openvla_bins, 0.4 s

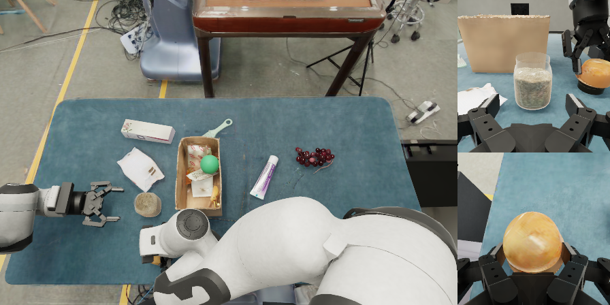R -210 310 779, -41 48 77, -16 -87 46, 70. L -360 171 820, 97 8 25, 3 91 -41, 85. Camera 889, 0 -40 -92

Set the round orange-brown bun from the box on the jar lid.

128 131 136 128 128 128 91 128 128 128 128 128 128 255
